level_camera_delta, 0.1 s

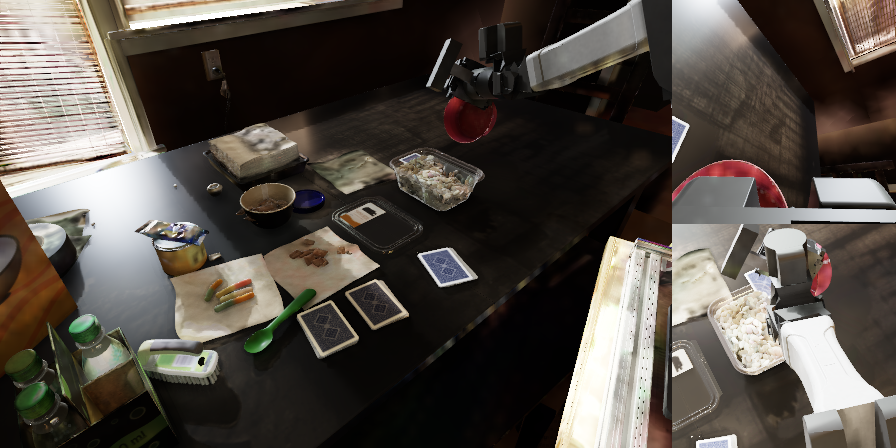R 302 288 877, -12 31 94, 41 -85 33, 7. Camera 480, -2 59 81, 100 4 0

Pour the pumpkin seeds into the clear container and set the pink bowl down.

R532526524480514542493
